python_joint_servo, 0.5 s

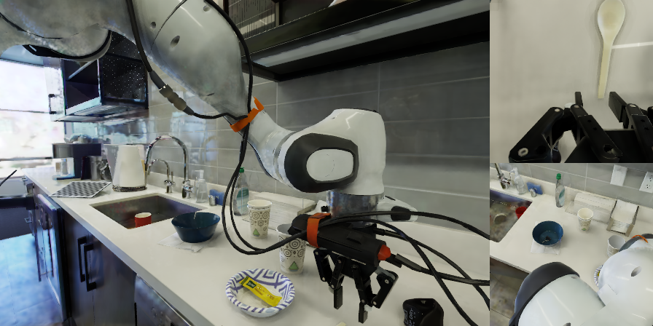R joints -14 19 -17 -115 9 135 -29, 528 -303 59, 3 -1 -100, 11 99 0, 37. Camera 107 -435 359, 73 67 -10, 68 -74 0
arm.servo_j([-0.238, 0.340, -0.300, -2.009, 0.158, 2.362, -0.508])
arm.gripper.move(0.037)

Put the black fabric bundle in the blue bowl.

arm.servo_j([-0.306, 0.563, -0.286, -1.604, 0.183, 2.143, -0.529])
arm.gripper.move(0.076)
